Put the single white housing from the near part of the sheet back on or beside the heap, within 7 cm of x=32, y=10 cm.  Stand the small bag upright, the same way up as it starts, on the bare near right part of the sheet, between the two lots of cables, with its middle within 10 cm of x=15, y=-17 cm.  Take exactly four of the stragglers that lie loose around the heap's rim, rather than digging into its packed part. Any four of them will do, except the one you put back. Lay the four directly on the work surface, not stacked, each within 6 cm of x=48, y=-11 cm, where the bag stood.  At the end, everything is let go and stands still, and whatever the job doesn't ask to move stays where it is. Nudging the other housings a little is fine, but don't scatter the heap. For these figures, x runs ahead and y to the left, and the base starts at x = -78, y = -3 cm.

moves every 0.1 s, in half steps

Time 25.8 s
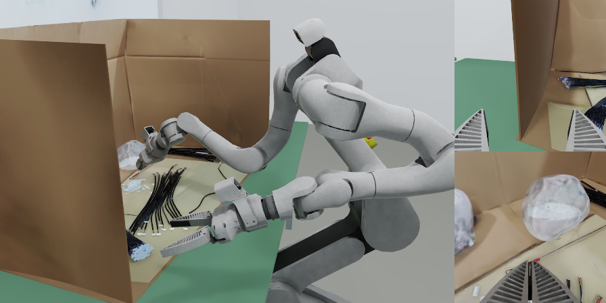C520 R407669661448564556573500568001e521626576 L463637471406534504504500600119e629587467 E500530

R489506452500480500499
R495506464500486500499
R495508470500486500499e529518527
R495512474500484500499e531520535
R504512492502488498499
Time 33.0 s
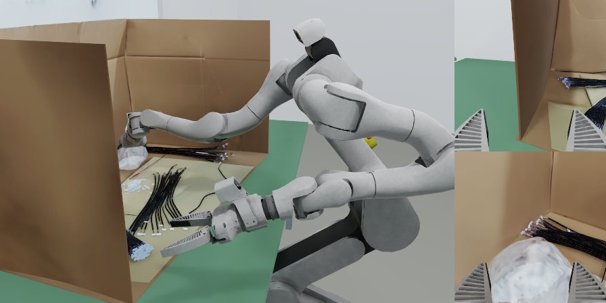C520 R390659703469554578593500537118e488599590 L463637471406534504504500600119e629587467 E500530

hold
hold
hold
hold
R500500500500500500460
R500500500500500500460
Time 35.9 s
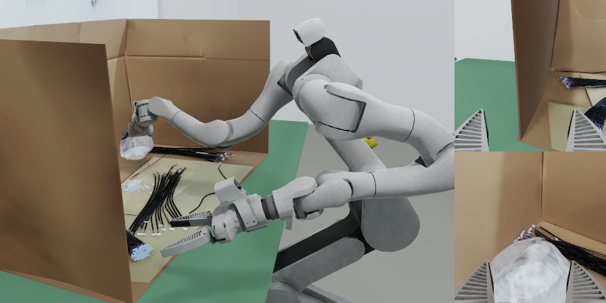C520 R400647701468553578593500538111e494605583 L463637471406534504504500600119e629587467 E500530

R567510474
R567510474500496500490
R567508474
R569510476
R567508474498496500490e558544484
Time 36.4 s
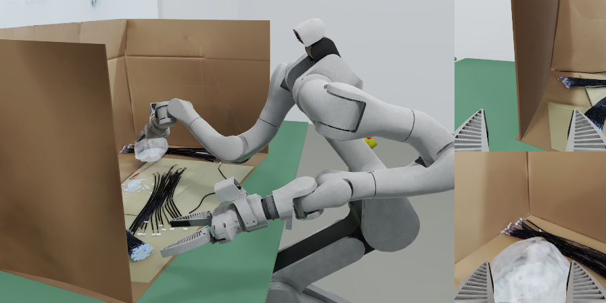C520 R416647695466553577592501540111e506616575 L463637471406534504504500600119e629587467 E500530

R567508474e562544488
R574508482
R573508480500498500490
R571506474
R567508474498496500490
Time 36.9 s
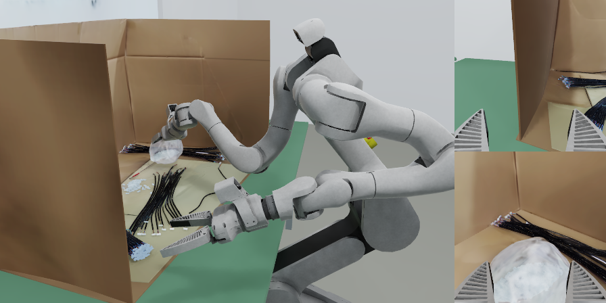C520 R434647690465553577591500541111e521625571 L463637471406534504504500600119e629587467 E500530

R565508472e564528490
R567506474500494500490e568528492
R574504482
R571506478
R569506474498498498490
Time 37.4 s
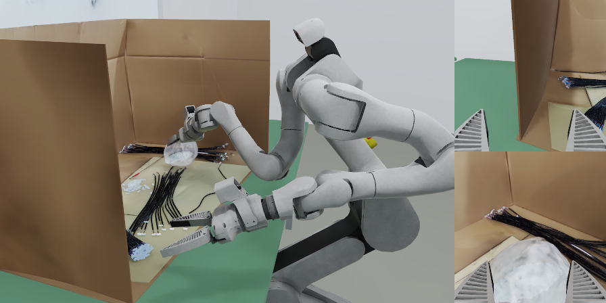C520 R450647685463553576590500543111e534629567 L463637471406534504504500600119e629587467 E500530

R567506474498496500490e570514492
R565506474e580514494
R576508482502498498490
R567506480
R540506485
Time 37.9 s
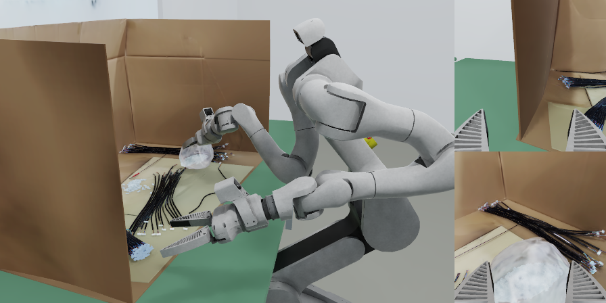C520 R468648679462554576589500545110e554631564 L463637471406534504504500600119e629587467 E500530

R528514487498496500490
R524520487e562502506
R530522491e570502510
R530516501
R514516498502498500490
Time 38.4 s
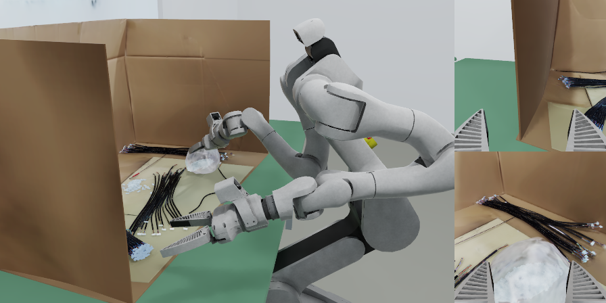C520 R474653677461554575589500546110e565631564 L463637471406534504504500600119e629587467 E500530

R504516496
R502518498500496500490
R502514500e528502517
R502512500e525504519
R504510506
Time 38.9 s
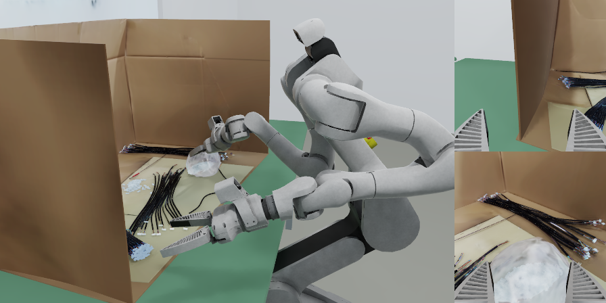C520 R474656676460554574588500548110e572631566 L463637471406534504504500600119e629587467 E500530

R500512502
R498514498
R498510498
hold
Re508502510
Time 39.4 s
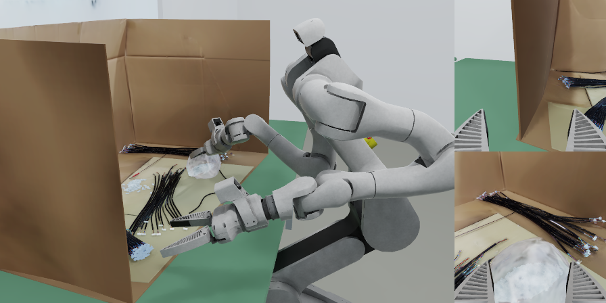C520 R474658676460554574588500548110e573631567 L463637471406534504504500600119e629587467 E500530

Re508502510
hold
hold
hold
R500500500498500502514
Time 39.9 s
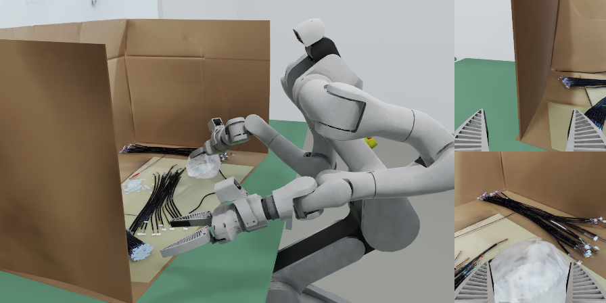C520 R474658676459554574588500548110e574631568 L463637471406534504504500600119e629587467 E500530

R500498500500500502511
R502488500500500500510
R502476498
R502458498
R504446500
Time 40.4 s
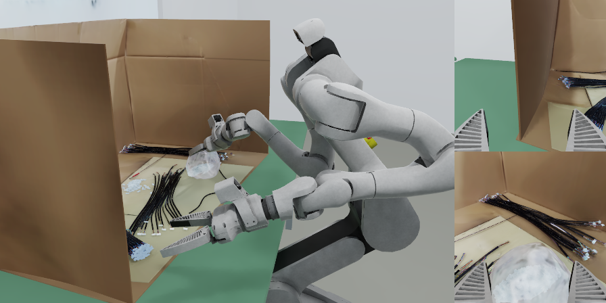C520 R475653676459554574587500549118e570631567 L463637471406534504504500600119e629587467 E500530

R504430498
R502418496
R498446498
R496478498
R502496502
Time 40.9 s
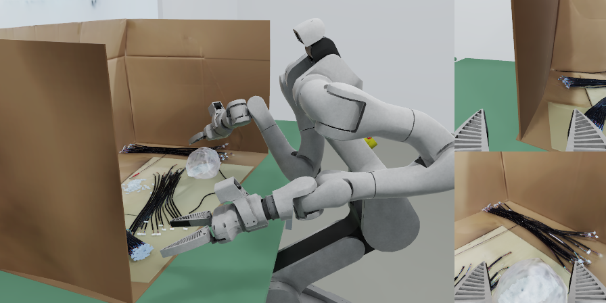C520 R475641675459554574588500548118e559632567 L463637471406534504504500600119e629587467 E500530

R504498502
R502498502
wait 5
R478506491498496500460
R454514483498492498460
R433520476498492498460
R429520476498492498460
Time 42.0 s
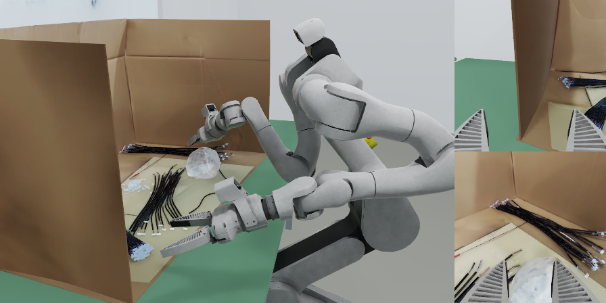C520 R468644672457555571586500551066e556633567 L463637471406534504504500600119e629587467 E500530

R429518478498494498462
R456508487500496500486e474494491
R456508485500496500500e476494489
R437516474498494500500
R425518472498494500500
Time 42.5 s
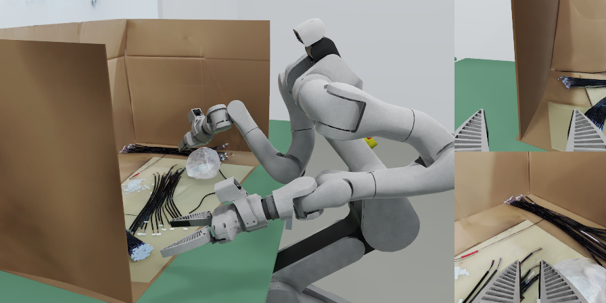C520 R452648667454557568583500555027e548632566 L463637471406534504504500600119e629587467 E500530

R456508487
R456508485500496500500
R441514480498494498500
R429518476498494498500e460490493
R456506485e476492491
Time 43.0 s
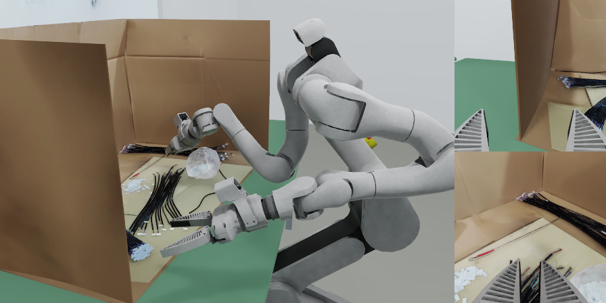C520 R440652663453559566581499558027e541631567 L463637471406534504504500600119e629587467 E500530

R449508477498494502500
R439514476498494500500
R427518474500492500500
R452508483
R454508485500496500500e474490497
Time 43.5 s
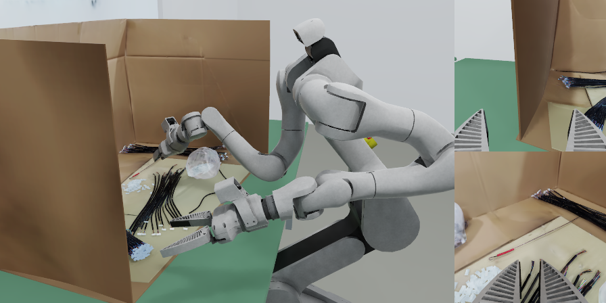C520 R428656659451559564579500561027e536629567 L463637471406534504504500600119e629587467 E500530

R439512478498494498500e462486497
R423516468498492500500
R449506479
R454506483500496500500
R439512480498494498500
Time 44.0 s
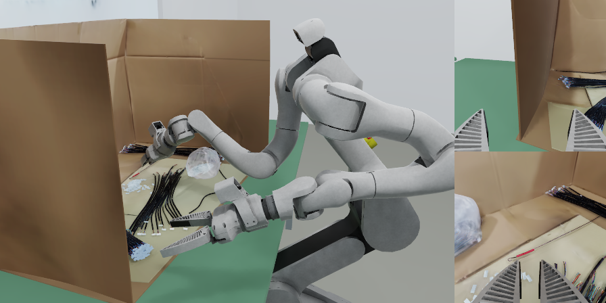C520 R415660653449561560577500564027e528627567 L463637471406534504504500600119e629587467 E500530

R427514474498492500500
R452504483
R454510483502496500500
R443518480500494498500
R439518478500494500500
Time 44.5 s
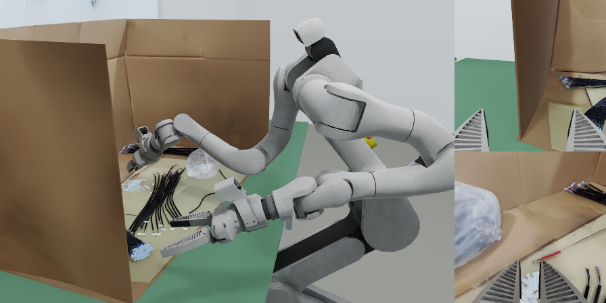C520 R402665649447563557574500567027e521624569 L463637471406534504504500600119e629587467 E500530

R454510485
R466514489500494500500
R472518491500494498500
R478518493500494500500
R480516493
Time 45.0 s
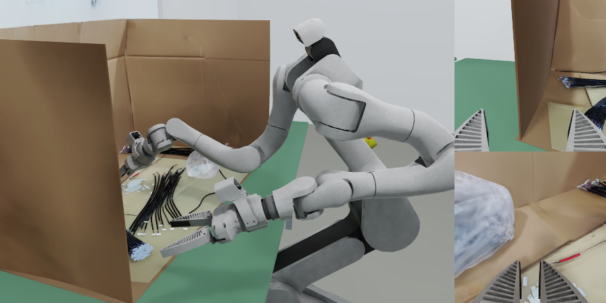C520 R395669647446563555572500570027e518623571 L463637471406534504504500600119e629587467 E500530

R486512494500496500500
R490512492
R492510494
R494510494
R494512494
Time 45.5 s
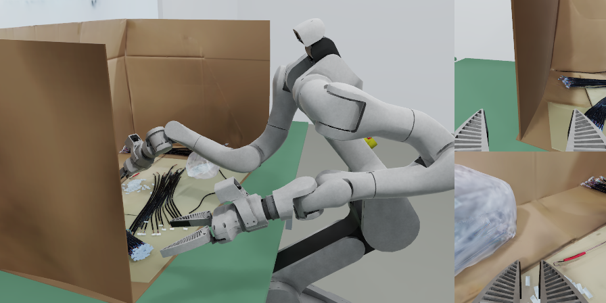C520 R394672646445564555571501570027e518623572 L463637471406534504504500600119e629587467 E500530

R496514494
R496512494
R496506494
R496502494
R498500494
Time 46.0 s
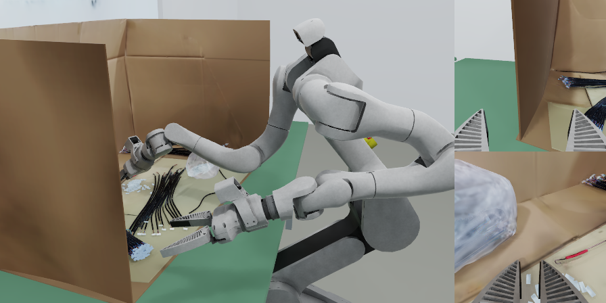C520 R393674646445564554571501571027e518624572 L463637471406534504504500600119e629587467 E500530

R498500496
R498502498
hold
hold
hold
hold
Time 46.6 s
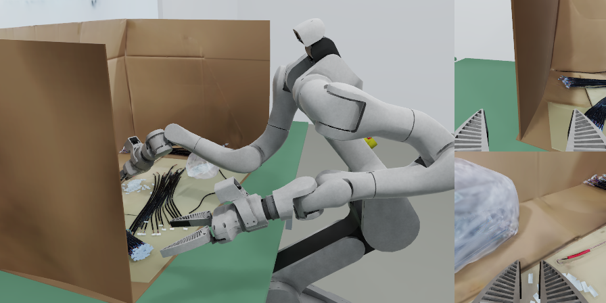C520 R393674646445563554570501571027e518624572 L463637471406534504504500600119e629587467 E500530

R500504500500500500488
R500510502500500500488
R500512502500500498494
R502512502
R500510502
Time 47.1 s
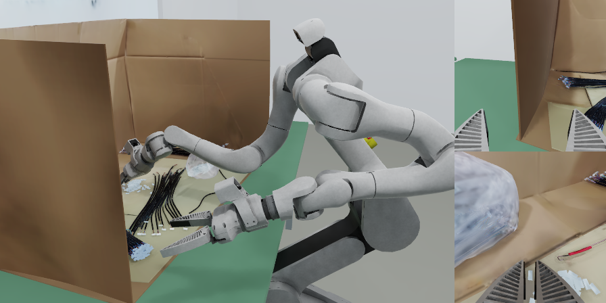C520 R393676646445564554570500571014e518624572 L463637471406534504504500600119e629587467 E500530

R500508502
R500506502
hold
hold
hold
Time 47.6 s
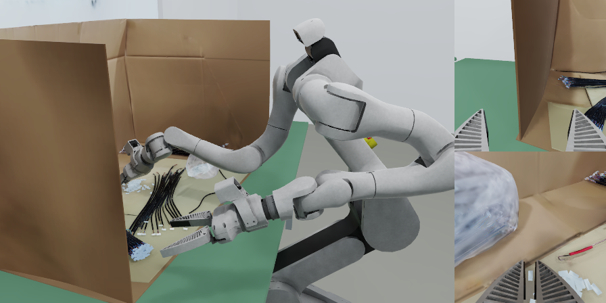C520 R393677646445564554570500571014e518624572 L463637471406534504504500600119e629587467 E500530

R502502500500500500485
R502502500500500500485
hold
hold
R502490502
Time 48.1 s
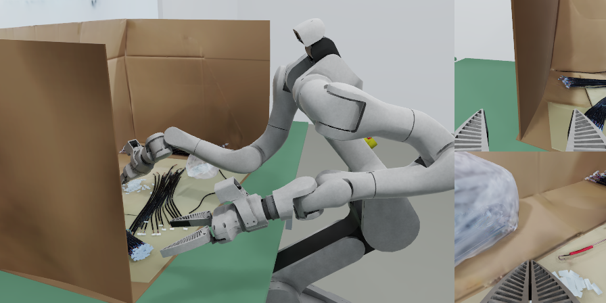C520 R393677646445564554570500571000e518624572 L463637471406534504504500600119e629587467 E500530

R500480502
R500466502
R498454500
R498468500
R498486500
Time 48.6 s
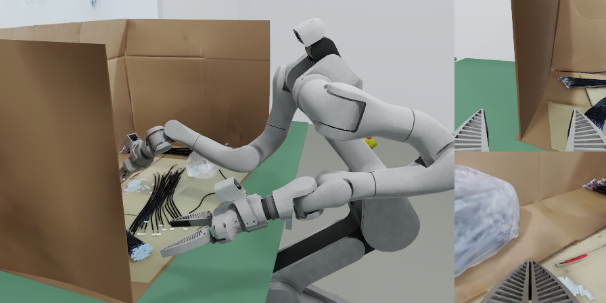C520 R393671646445564554570499571000e517623572 L463637471406534504504500600119e629587467 E500530

R500496500
R500496500
hold
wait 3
R499500526
R497500552
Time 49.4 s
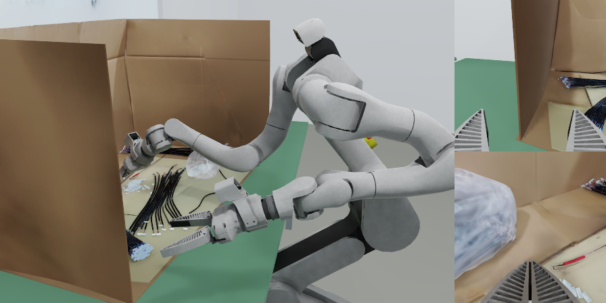C520 R393670649445564554571500571000e516623574 L463637471406534504504500600119e629587467 E500530

R496498568
R494498572
R496498572
R496498572
R496500574
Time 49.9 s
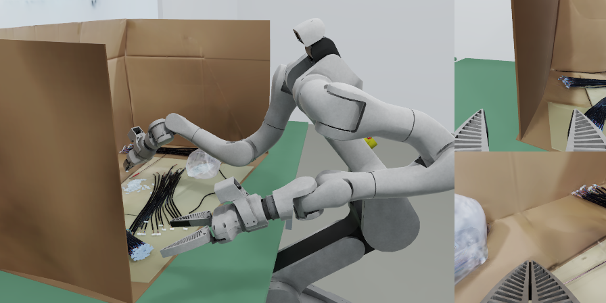C520 R392670667445564554570500571000e512623585 L463637471406534504504500600119e629587467 E500530

R496498574
R496498574
R496498574
R496498576
R494496576
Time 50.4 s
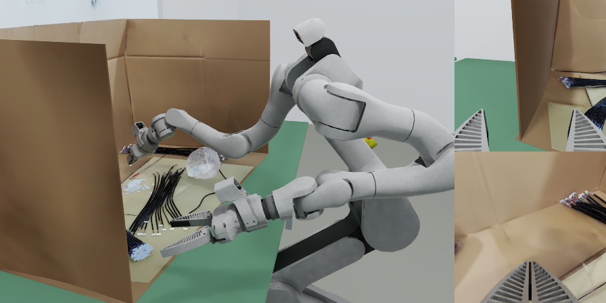C520 R392671685445564554570500571000e508621597 L463637471406534504504500600119e629587467 E500530

R494496578
R496494576
R496498572
R496502564
R497504554
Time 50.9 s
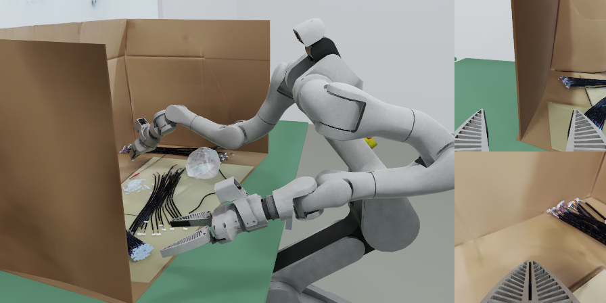C520 R391671701445564554570500571000e505616607 L463637471406534504504500600119e629587467 E500530

R499502542
R501508530
R501514522
R500514518
R498510514
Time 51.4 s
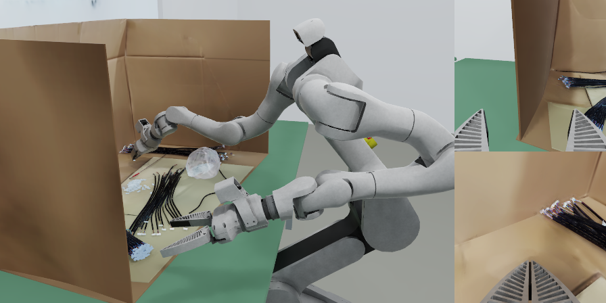C520 R391674707445564554571501571000e504614611 L463637471406534504504500600119e629587467 E500530

R498508510
R498508506
R498508504
R498510502
R498510500
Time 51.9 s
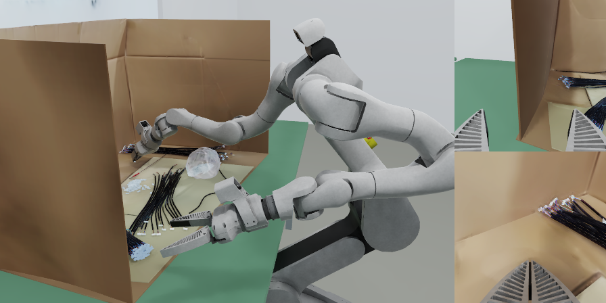C520 R391677708445564554571501571000e504614612 L463637471406534504504500600119e629587467 E500530

R498506500
hold
hold
hold
hold
